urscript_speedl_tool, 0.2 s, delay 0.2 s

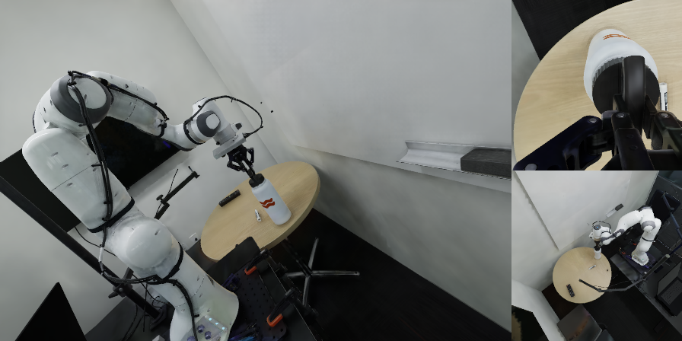R -258 367 944, 0 100 0, -100 0 -5, 17. Camera 647, -23 36 91, 85 53 0

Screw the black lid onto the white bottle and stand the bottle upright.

speedl(in_tool([-0.001, 0.001, -0.001, 0.00, 0.00, 0.00]), a=5)
rq_move(255)
